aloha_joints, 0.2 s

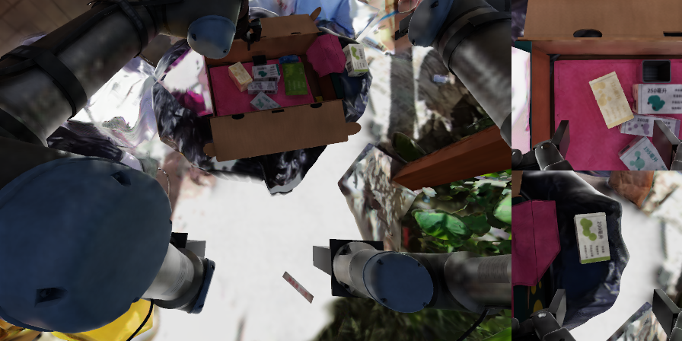R joints -90 -99 -101 -48 100 -6, 621 -399 683, 36 16 -92, 13 -98 -12, 78. L joints -101 -105 -95 -56 98 -24, 604 84 648, 25 8 -97, 22 -97 -2, 74. Camera 83 -10 1201, 27 3 -96, 4 -100 -2
[-1.762, -1.838, -1.666, -0.979, 1.702, -0.415, 0.84, -1.578, -1.733, -1.769, -0.838, 1.747, -0.102, 0.89]

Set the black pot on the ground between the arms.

[-1.827, -1.996, -1.523, -0.977, 1.723, -0.478, 0.84, -1.578, -1.733, -1.769, -0.838, 1.747, -0.102, 0.89]
